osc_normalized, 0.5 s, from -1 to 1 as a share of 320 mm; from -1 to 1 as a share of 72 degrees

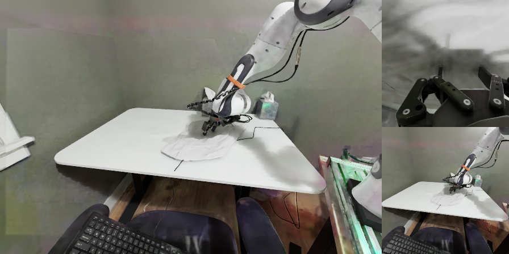R 645 -210 18, 34 -10 -94, 29 96 1, 73. Camera 301 544 440, 48 -77 -42, -85 -53 1

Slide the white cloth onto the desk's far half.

[0.187, 0.077, 0.001, -0.012, -0.041, -0.003, -0.64]
